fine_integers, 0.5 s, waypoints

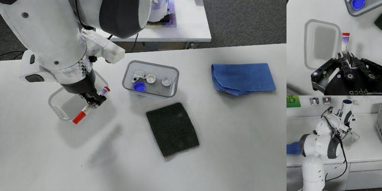R 628 -202 88, 1 0 -100, 61 79 1, 17. Camera 845 -60 552, -46 0 -89, 0 100 0
62788,-20217,8810,10106,29621,116,1734

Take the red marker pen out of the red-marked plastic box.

65704,-16629,6365,8240,30368,-91,30
